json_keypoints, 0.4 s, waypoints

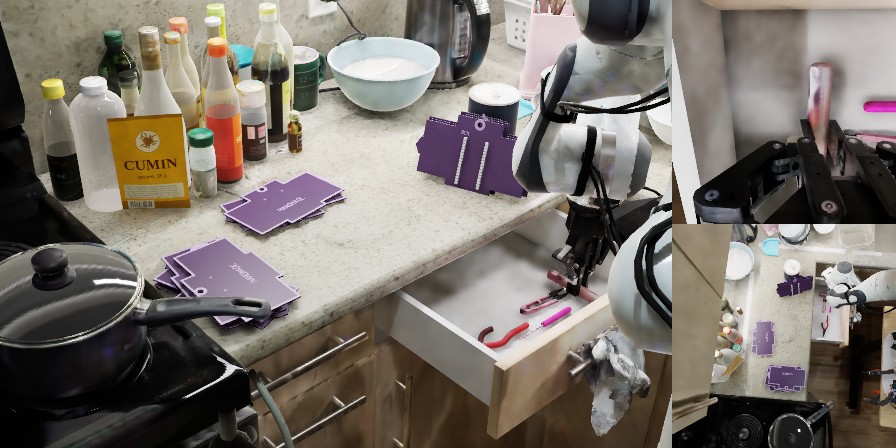R 446 -406 -106, 0 0 -100, -1 100 0, 18. Camera -243 638 764, 66 -52 -54, -62 -78 0
{"arm": {"points": [445.4, -406.6, 14.1, 445.8, -424.9, -106.0, 445.4, -387.4, -105.8]}}

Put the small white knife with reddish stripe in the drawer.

{"arm": {"points": [446.3, -405.9, 14.1, 446.7, -430.9, -105.9, 446.2, -380.1, -105.8]}}
